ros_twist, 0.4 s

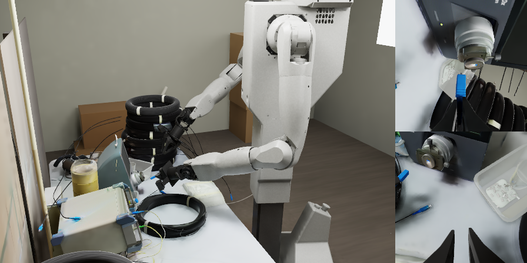R 501 -170 175, 58 27 -77, 41 -91 0, 15. L 530 -26 112, 72 -58 -39, 45 -4 89, 6. Base. Camera 447 1631 935, -6 -94 -34, -100 6 0

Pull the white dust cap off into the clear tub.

right_twist: {linear: {x: 0.000, y: 0.000, z: 0.000}, angular: {x: 0.00, y: 0.00, z: 0.00}}
right_gripper: {position: 0.016}
left_twist: {linear: {x: -0.011, y: 0.008, z: -0.017}, angular: {x: 0.20, y: 0.06, z: -0.12}}
left_gripper: {position: 0.000}
cmd_vel: {linear: {x: 0.000, y: 0.000}, angular: {z: 0.000}}
